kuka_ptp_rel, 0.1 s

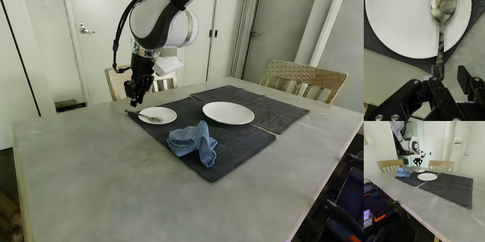R joints 15 52 1 -80 3 146 -14, 759 219 68, 22 10 -97, -42 91 0, 30. Camera 214 506 320, 65 -60 -47, -66 -75 6

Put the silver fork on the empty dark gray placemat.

PTP_REL {A1 -0.12, A2 0.73, A3 0.18, A4 0.27, A5 0.04, A6 1.03, A7 -0.15}
GRIP(27.5)
